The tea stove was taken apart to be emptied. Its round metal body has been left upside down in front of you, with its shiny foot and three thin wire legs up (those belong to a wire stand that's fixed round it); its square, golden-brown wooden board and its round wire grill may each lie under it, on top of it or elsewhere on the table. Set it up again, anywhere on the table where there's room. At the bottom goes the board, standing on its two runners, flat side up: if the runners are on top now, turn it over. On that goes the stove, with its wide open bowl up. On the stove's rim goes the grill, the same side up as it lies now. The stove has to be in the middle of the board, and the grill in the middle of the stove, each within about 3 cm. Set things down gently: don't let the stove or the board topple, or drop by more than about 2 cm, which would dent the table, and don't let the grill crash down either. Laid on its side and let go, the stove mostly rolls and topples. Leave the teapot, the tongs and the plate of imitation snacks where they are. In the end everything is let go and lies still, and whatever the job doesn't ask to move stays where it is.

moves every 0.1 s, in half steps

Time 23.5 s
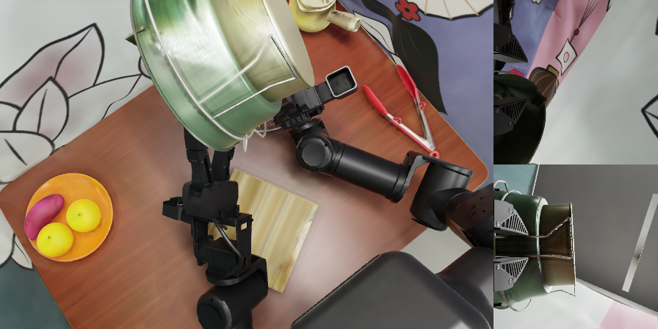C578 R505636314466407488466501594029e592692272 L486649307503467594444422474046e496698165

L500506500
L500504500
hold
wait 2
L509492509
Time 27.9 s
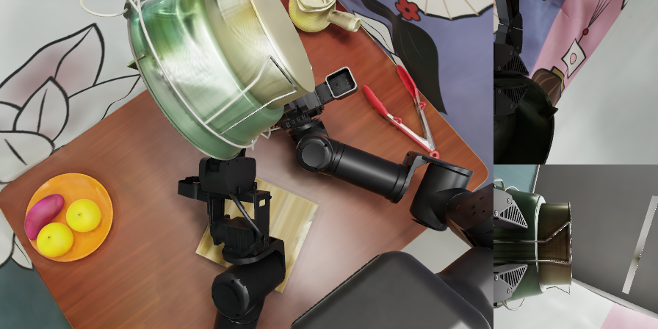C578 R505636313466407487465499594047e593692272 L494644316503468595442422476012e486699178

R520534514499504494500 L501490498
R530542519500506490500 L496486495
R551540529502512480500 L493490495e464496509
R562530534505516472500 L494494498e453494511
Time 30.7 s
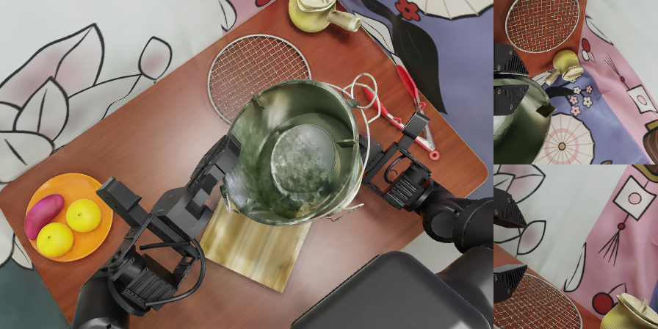C578 R528698323424509564537588531048e649660254 L493662294549535580562422496013e427661165

R509550501464516496500 L481510489512520521490
R510550503464516496500 L480508490515518520490
R510550503464516496500 L480506490515518520490
R509550501465516494500 L482506487513520519490
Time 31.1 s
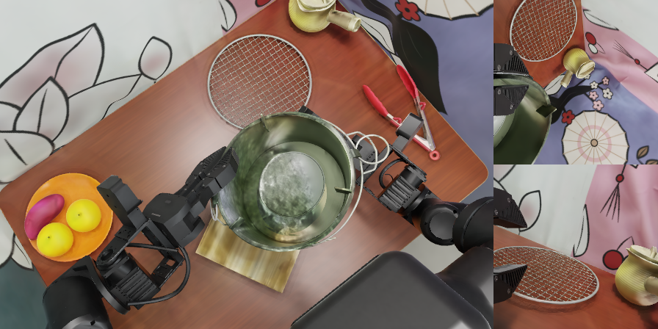C578 R530709323432529567542591503048e647663252 L493668289556538574573436477013e425657164

R509550501466516496500e485522480 L483502490514520518490
R508550503465516497500e484524478 L483502490514518518490
R511550505464516496500 L485500490513520519490
R508546506465516497500 L489500487515520520490
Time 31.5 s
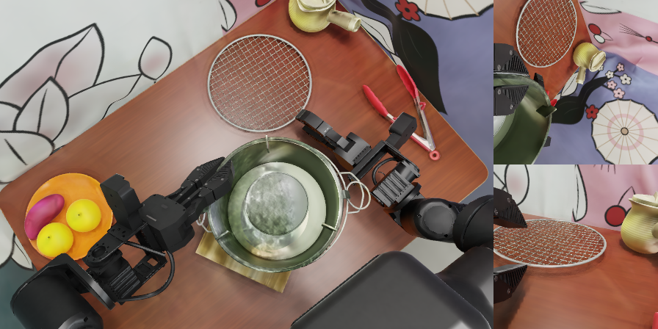C578 R531719322440549564543587474048e644668249 L491673286561542567578453459013e424654164

R509546504466516496500 L489498487516520519490
R508540506471514496500 L494500484514522518490
R507530507477512498500 L496500485514522518490e498494499
R508518506488508499500 L498504489512518514490
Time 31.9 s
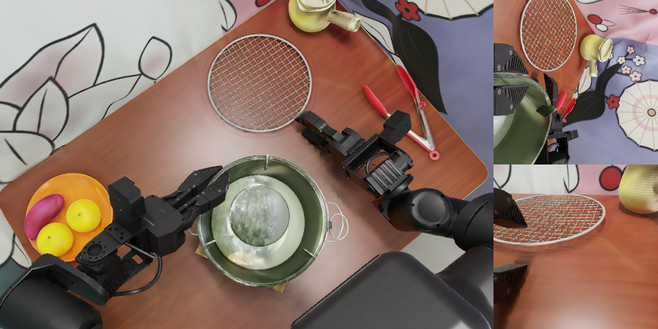C578 R532726322446561558541579455048e640672249 L489677282563548561577471443013e423653164

R507510505 L503504492509512504490
R506510502 L505504493507508500490
R506510502 L503496495504504498490
R506510502 L502494497
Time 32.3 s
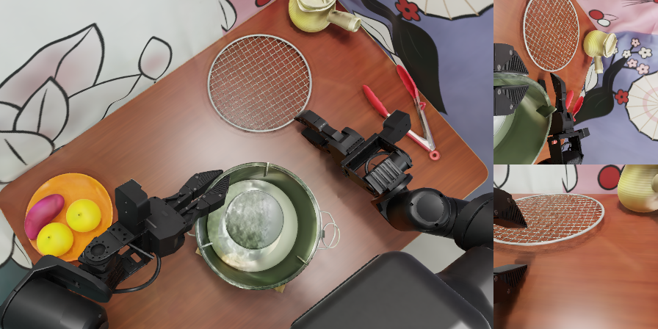C578 R532726323447561559541579455048e639673249 L489681281564549559576476439013e424654164

R507510500 L503494500503502495490
R504506501 L503496500503502495490
R504504501 L503494500503502495490
L503494500503502495490
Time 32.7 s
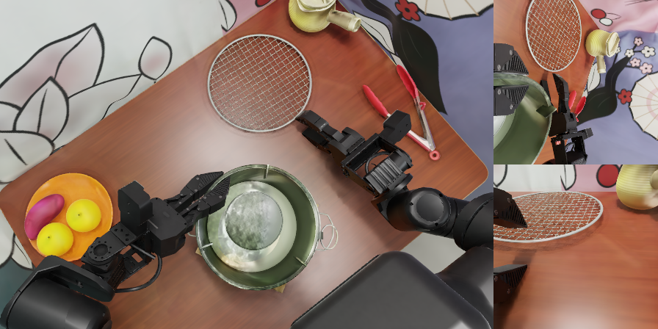C578 R532727323447562558541579454048e639673249 L489684281564550559575477438013e424655163

L503494500503502495490
L503492500503502495490
L504486501503500492490
L503482502503500492490
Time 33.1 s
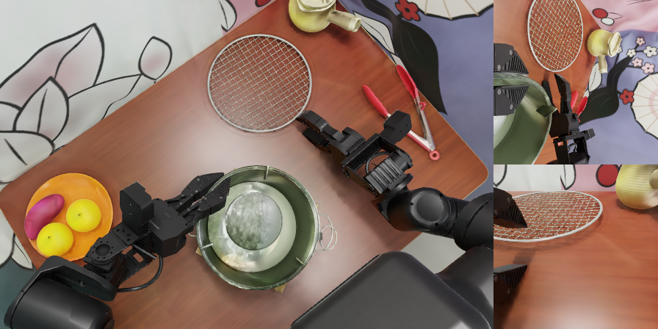C578 R533727323447562558541579454048e640672249 L489685281564549559575476438013e424655163

L502480501503500495490
L502480501503502495490
L502480501503502495490
L499488502
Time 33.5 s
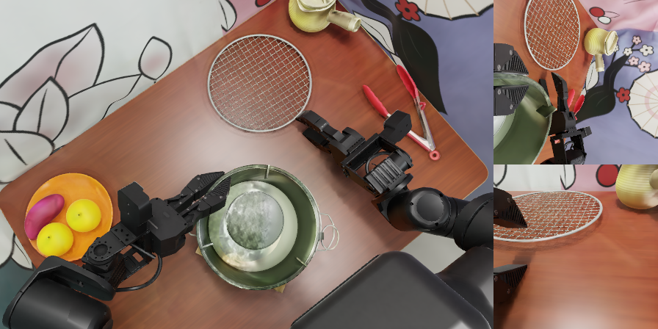C578 R533727323447562558541579454048e640672249 L490684281565548559574476438013e424655163

L500494500
L500496500
hold
hold
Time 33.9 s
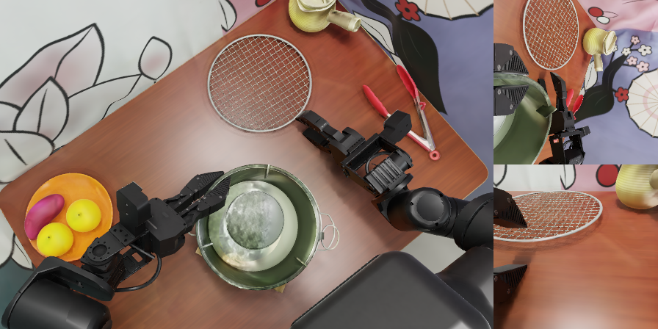C578 R533727323447562558541579454048e639673249 L489683281565547559574476438013e424654162

hold
hold
R490502507500500500477 L501508498493496495490
R480504518500500500477 L500518497490492490490
R472506522500500500482 L500532497487490491490
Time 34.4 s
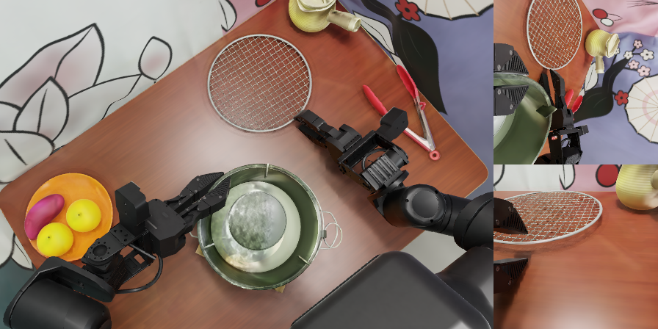C578 R531728325448562559541579454029e638674250 L489685281565547560575470442013e424655162

R469506522500498500493 L500538497485490490490
R481502513 L502526497490496493490
R489502509 L502524497
R489504505 L501524498
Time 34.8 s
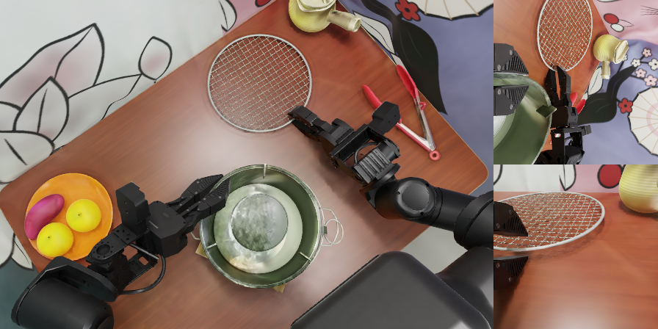C578 R528728328447562558542579455026e635677253 L489689281565548559576464446013e425656162

R489504505 L502524497498500499490
R492502501 L504514498
R496502499 L503512500
R497502498 L503514500
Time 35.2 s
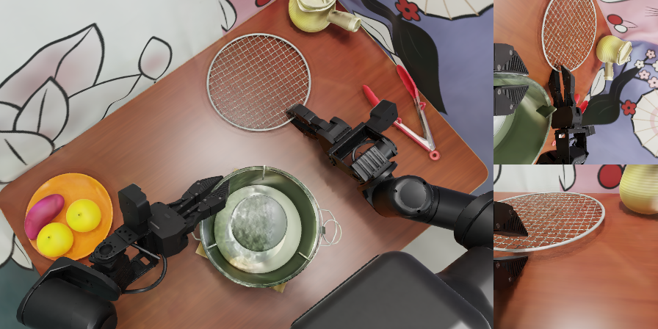C578 R527729329447561559542579455026e634678253 L489693281565548559576464446013e426657161

R497502498 L504514498
R497502498 L506512499
R498502496 L504512501
R498502496 L503512500
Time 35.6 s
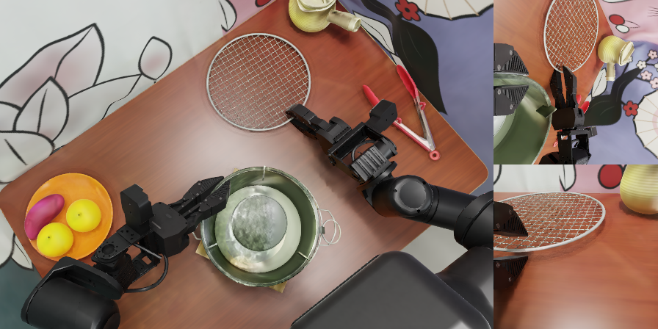C578 R527729329447561559542579455025e633678253 L489695281565548559576464446013e426658161

L502510497
L502508497
L502508497
L502508497
L502508497
L502508497
L502508497
L502508497
L500508497
L500506497
L500506497
L500506497
L500506497
L500506497
L500506497
L500506497
L500506497
L502504497
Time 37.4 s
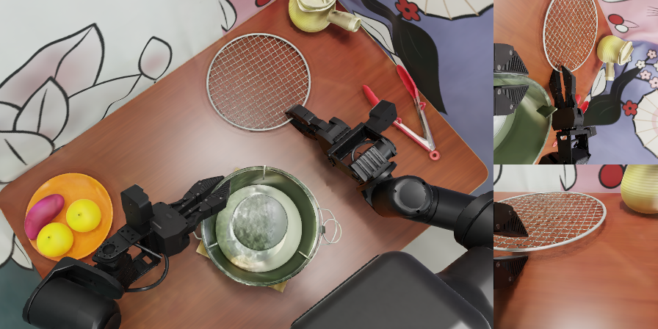C578 R526729329447562558542579455025e633678253 L489695281565547560576464446013e426658161

R500500500500500500474 L502504497
R500500500500500500474 L502504497
R501496506502502501483 L502504497
R502498504500502500495 L501504496
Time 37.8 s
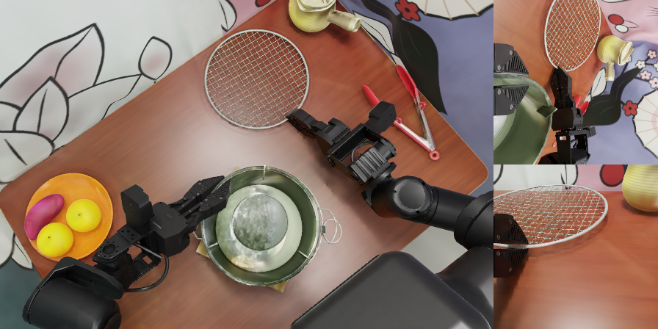C578 R526729328447562558542578454005e633678253 L489695281565547560576464446013e426658161

R502498504500502500495 L501504496
R502498504500500500495 L502504497
L502504497
L502504497
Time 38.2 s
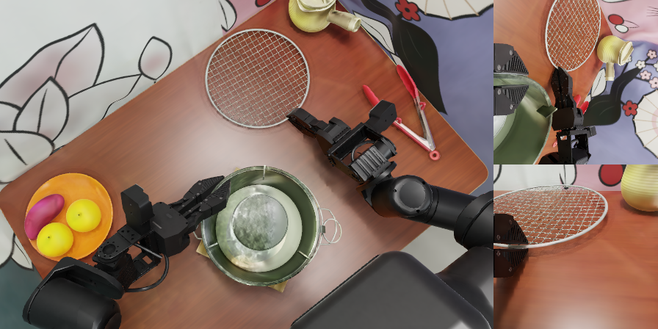C578 R526729329447562558542578454005e633678253 L489695281565547560576464446013e426658161

L502504497
L502504497
L502504497
L502504497
L502504497
L502504497
L502504497
L502504497
L501504496
L501504496
L502504497
L502504497498500499534
L502504497498500499534
L497500500500498500528
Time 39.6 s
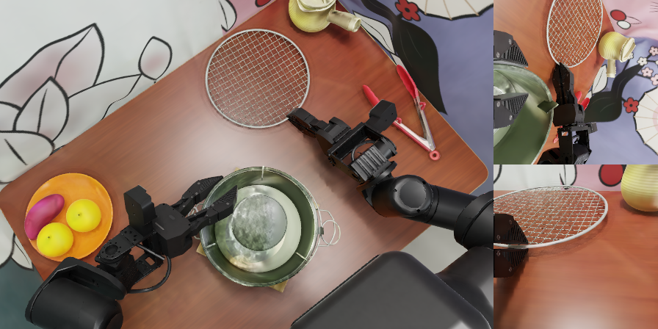C578 R526729329447562558542578454005e633678253 L491696280566547558575462445038e426659161

L489502505500498503512
L489502505
L489504505
L493502503
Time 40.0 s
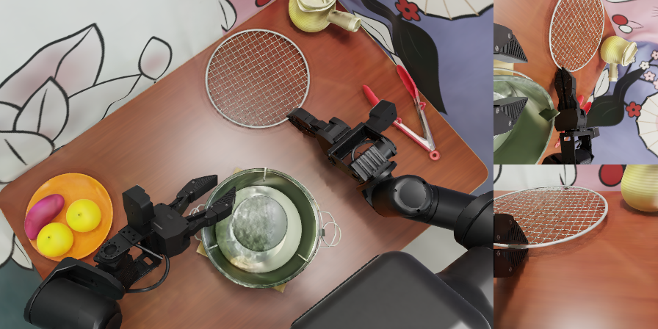C578 R526729329447562558542578454005e633678253 L489697280565548559576463446045e426658161

L502492501
L502492501
L502494501
L499488502
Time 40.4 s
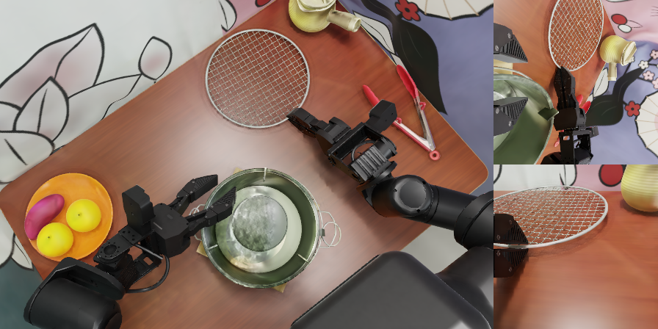C578 R526729329447562558542578454005e633678253 L489696280565548559576463446046e426658161

L494484498
R500498500 L484472496
R500496500 L477462494
R500490500498500499495 L477464505496496495500
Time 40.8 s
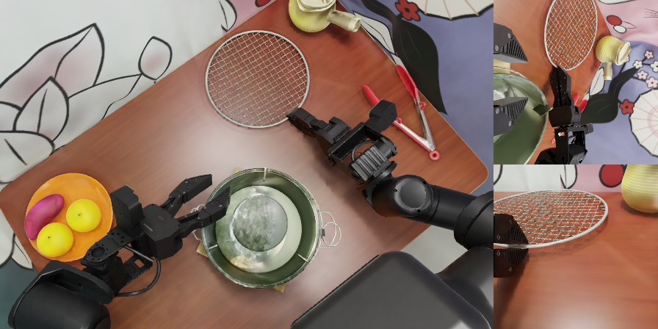C578 R526729329447562557542578454005e633678254 L487690279566547559575462447046e425655161

R502488501497502498495 L479474512493492490500
R500482503496502495495 L483494527487486483500
R499478502496500495495 L488508538484484478500
R499474502495500497495 L490518542481484474500
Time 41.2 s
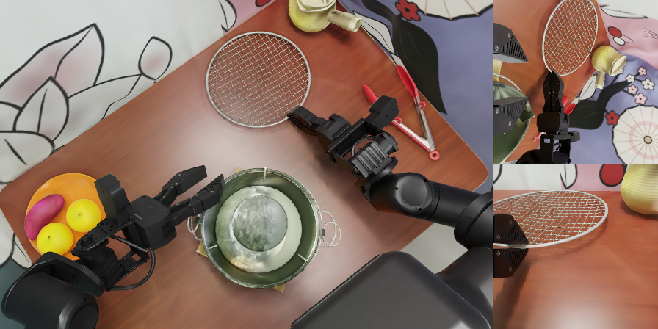C578 R526726328449566556544575451005e633678255 L484688284566545560574449456046e425657164

R500470503495500497495 L491522543481482474500
R499468504495500497495 L491524543481482474500
R498466506495502494495 L492524541480482473500
R497466508495502494495 L492526541480482473500
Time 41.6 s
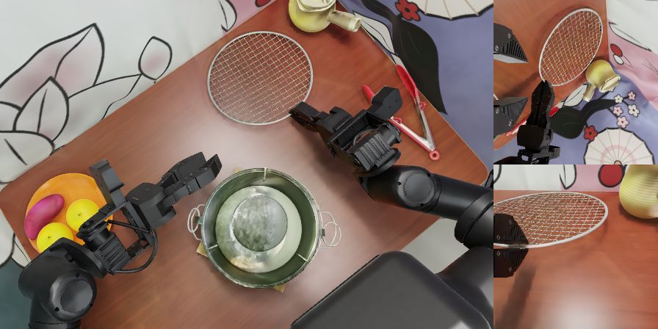C578 R527720328453571552548570447005e631679260 L482693294566539564565428476046e428664171

R494466505493500495495 L492524541481482474500
R495468507493500495495 L492526541480482473500
R494468508495500497495e478512516 L495526541481482472500e525536530
R494470508498500496495e480510515 L498532538481484472500e527538527
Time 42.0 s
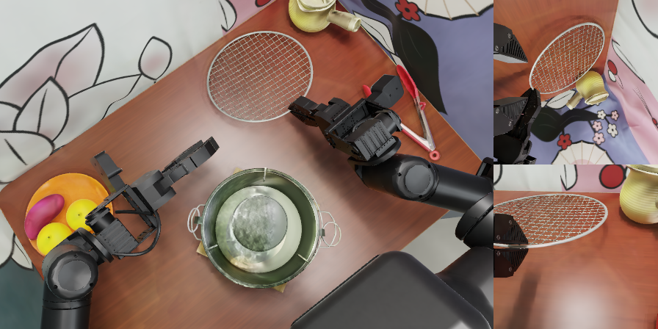C578 R526714329456576548551565444005e627681264 L481697303565535567551414495046e432670177

R495474507497502498495 L498534533481486472500
R497478505497502498495 L499538532481486472500
R495482504497500498495 L502540531481486472500
R495488504 L503544530479486470500
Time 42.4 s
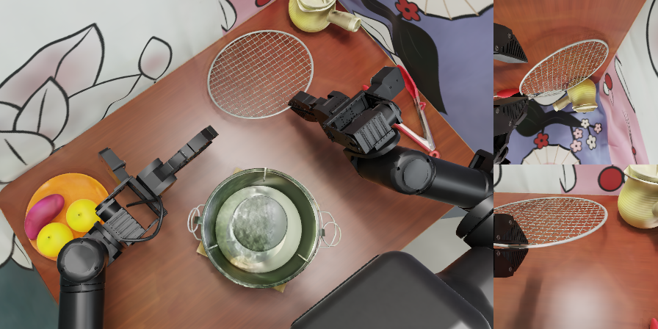C578 R526711330458578547552563442005e624682267 L481703310565530569532406511046e437676182

R496492502 L503542530481486469500
R499496502 L503542530482486470500
Re501494516 L503542527481488474500
Re503492517 L503528517487492483500
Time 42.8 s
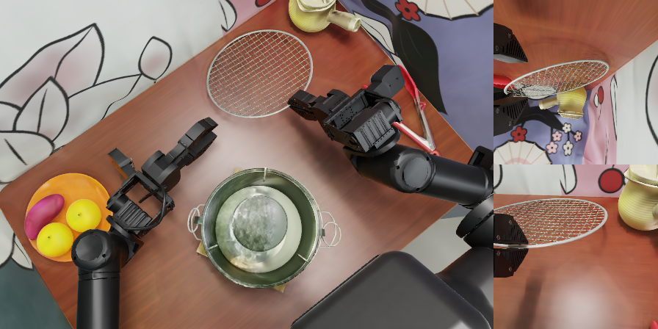C578 R525710330458578546552563442005e624682269 L482710315565526572511404525046e441680187

L502522514490494486500
L504522515489494485500
L505524513490494486500
L502518511494494488500
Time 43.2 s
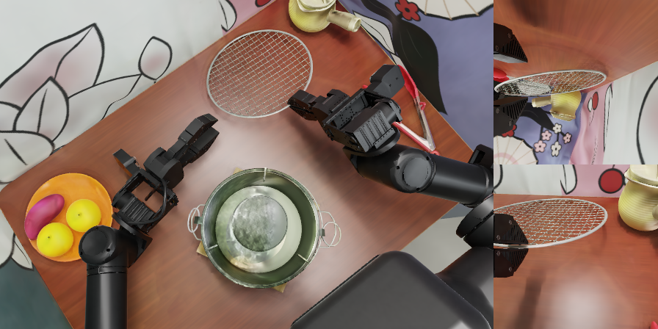C578 R525710330458578546552563443005e624681270 L482713318564524573500405531046e444682189

L503514507495496494500
Re504492515 L504512505495498494500
Re504490518 L503510507496498492500
L503512507495498494500
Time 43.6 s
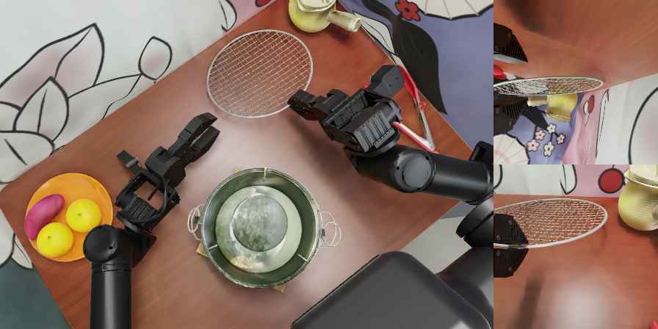C578 R525710330458578546552563442005e625680271 L482716320563523574494406534046e445682191

L504510508495496494500
L504510508496496492500
L505508503496498495500
L503506500
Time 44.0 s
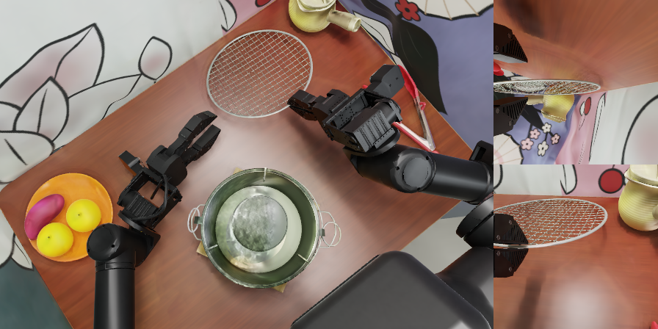C578 R525710330458578546552563443005e625680272 L482717321563523575490407536046e447683191

hold
hold
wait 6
L509504509
L518506520500500497500
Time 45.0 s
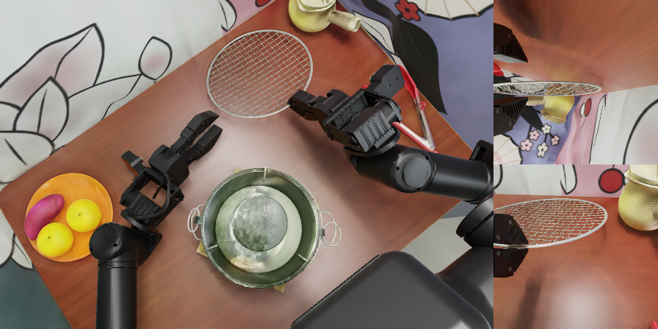C578 R525710330458578546552563442005e625680272 L484718322563522575489408537046e447684192

L521506525
L517506524500500497500
L513506519
L511504515
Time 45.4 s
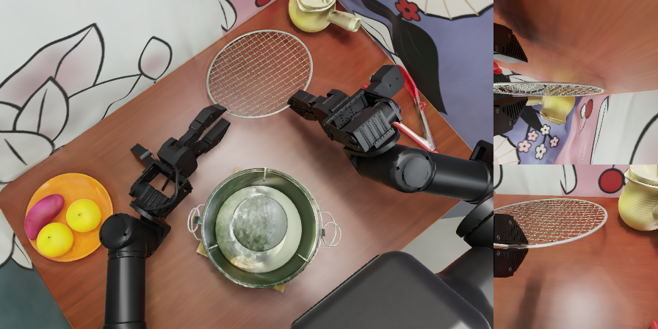C578 R525710330458578546552563442005e625680272 L488719326563521574488408537046e450684197

L508502516
L507502515498500499500
L506502512
L506502509
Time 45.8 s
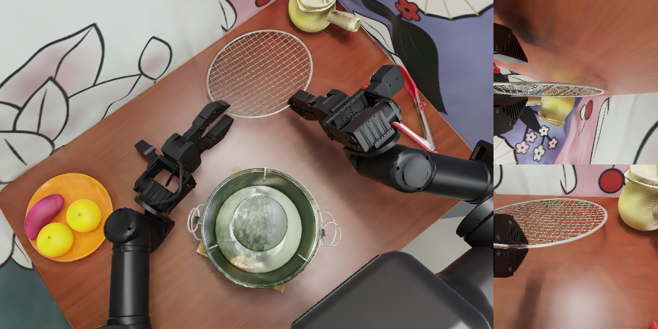C578 R525710330458578546552563442005e625680272 L489720328563522574487408538046e451684200

L506502512
L503500510
L501498506
hold
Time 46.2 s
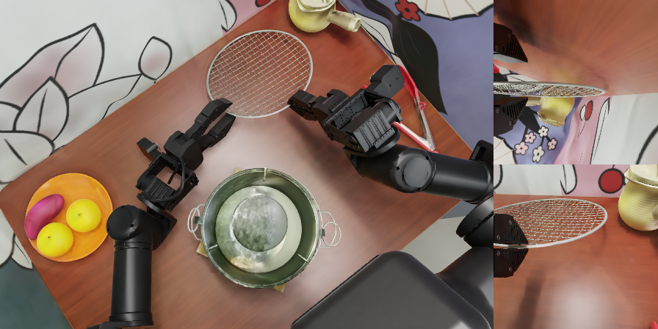C578 R525710330458578546552563442005e625680272 L490720330563522574487408538046e452684201

hold
hold
L497500500502500501460
L497500500502500501460
L500500500500502500465
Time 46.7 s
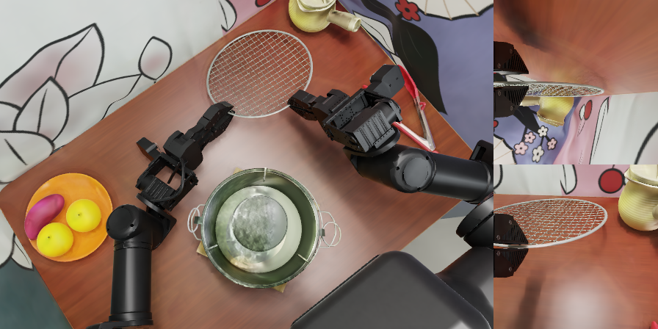C578 R525710330458578546552563442005e625680272 L490720330563522574487408537014e452684201

L501498498500502500484
L501498498500500500488
L500498500500500500488
L500500500500500500488
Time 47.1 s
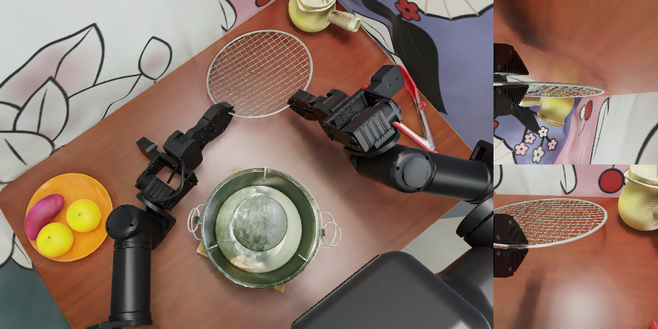C578 R525710330458578546552563442005e625680272 L490720330563522574488408538013e452684201

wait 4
R501500498498500499525
R501500498498500499525
R503492495500500500521
R509486491500500500508
